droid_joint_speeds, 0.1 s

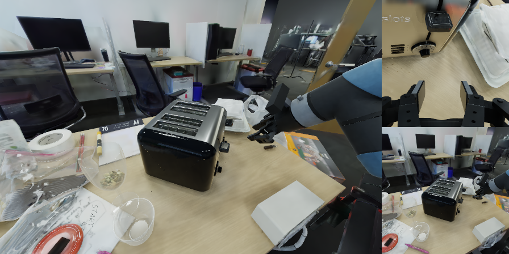R joints -194 -73 146 -202 -86 -36, 492 30 141, 62 -9 -78, 28 -90 32, 43. Camera 324 455 424, 64 -52 -56, -62 -78 2

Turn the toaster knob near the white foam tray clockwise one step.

[-0.03, 0.33, -0.02, -0.41, 0.13, -0.25, 0.50]
